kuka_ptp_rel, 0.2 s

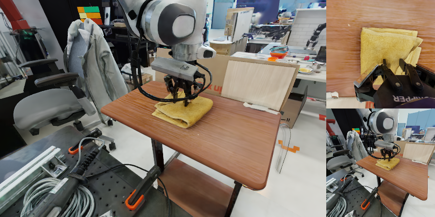R joints -4 33 2 -113 7 145 -15, 612 -12 33, -1 10 -100, -9 99 10, 44. Camera 189 -308 336, 62 57 -54, 65 -76 -6

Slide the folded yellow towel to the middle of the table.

PTP_REL {A1 -0.08, A2 -0.21, A3 0.02, A4 -0.31, A5 -0.05, A6 0.33, A7 -0.09}
GRIP(43.5)
